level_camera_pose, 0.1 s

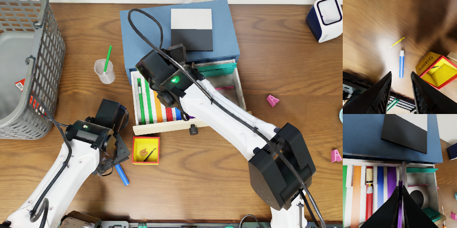R 47 759 368, 24 78 57, 92 -37 12, 7. L -159 815 160, -3 100 3, 85 1 52, 38. Camera 898, 0 94 33, 100 0 0
R512690342524578557592463512007 L460704290497600503585501552038

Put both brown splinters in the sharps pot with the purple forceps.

R511699341524579556592463512003 L460704290497600503586501552039
